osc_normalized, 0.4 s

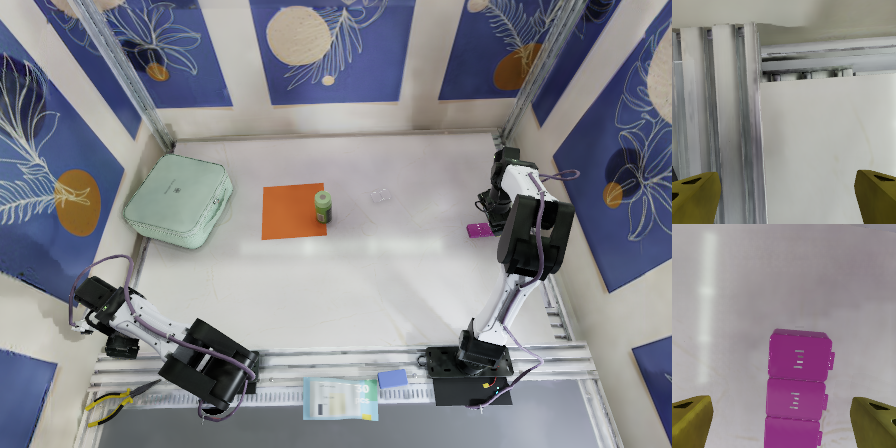R 376 -440 50, 7 -19 -98, -99 -14 -4, 68. L 69 502 83, 0 43 -90, 100 -5 -2, 66. Camera -160 -5 959, 51 1 -86, -2 -100 -3

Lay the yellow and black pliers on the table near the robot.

[0.001, 0.006, 0.000, -0.008, -0.004, 0.002, -0.46, -0.545, -0.049, -0.141, -0.281, -0.054, 0.634, -0.30]
